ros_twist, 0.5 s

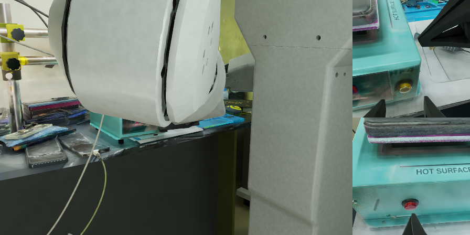R 424 70 52, 7 91 -42, 100 -8 0, 0. L 338 118 54, 89 -19 -42, -21 -98 0, 35. Camera -350 567 273, 79 -56 -25, -58 -82 0

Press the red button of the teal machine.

right_twist: {linear: {x: 0.003, y: 0.027, z: 0.000}, angular: {x: 0.00, y: 0.00, z: 0.00}}
right_gripper: {position: 0.000}
left_twist: {linear: {x: -0.010, y: 0.014, z: 0.013}, angular: {x: 0.00, y: 0.00, z: 0.00}}
left_gripper: {position: 0.072}
